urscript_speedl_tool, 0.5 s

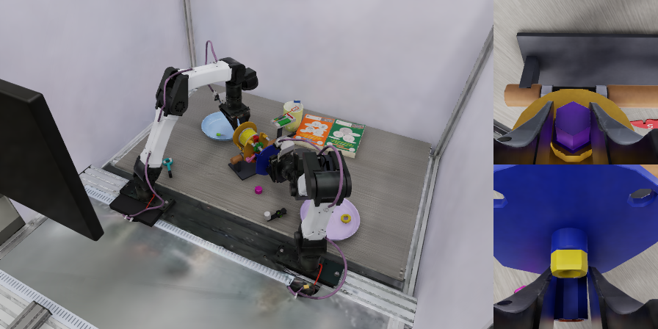R 86 908 944, -54 25 80, 83 -1 56, 23. L -28 874 1117, 0 100 0, 83 0 55, 24. Camera 1006, 0 69 73, 100 0 0

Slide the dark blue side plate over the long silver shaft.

speedl(in_tool([0.006, 0.000, 0.007, 0.00, 0.00, 0.00]), a=5) # right
rq_move(255) # right
speedl(in_tool([0.000, 0.000, 0.000, 0.00, 0.00, 0.00]), a=5) # left
rq_move(255) # left
